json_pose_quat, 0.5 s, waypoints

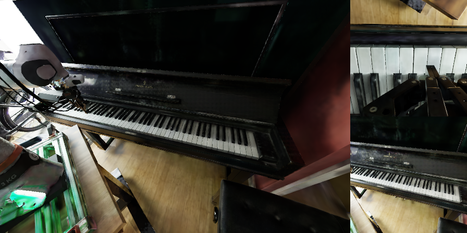R 218 305 50, 1 2 -100, -51 86 1, 0. Camera 277 -432 473, 46 54 -71, 73 -68 -5
{"arm": {"position": [0.218, 0.305, 0.050], "rotation": [0.009, -0.265, 0.964, 0.009], "gripper": 0.000}}

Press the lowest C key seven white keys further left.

{"arm": {"position": [0.180, 0.366, 0.038], "rotation": [0.000, -0.256, 0.967, 0.001]}}
